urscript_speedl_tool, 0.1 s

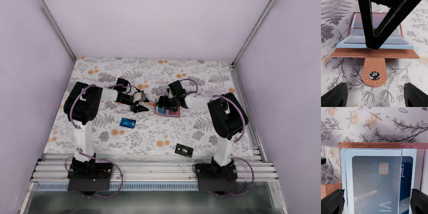R 45 817 468, -51 82 26, 85 53 -2, 67. L -45 812 470, 90 44 -3, -2 -2 -100, 58. Camera 850, 4 87 49, 100 -4 0

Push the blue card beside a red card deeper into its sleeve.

speedl(in_tool([0.003, -0.002, -0.002, 0.00, 0.00, 0.00]), a=5) # right
rq_move(85) # right
speedl(in_tool([0.000, 0.000, 0.000, 0.00, 0.00, 0.00]), a=5) # left
rq_move(97) # left
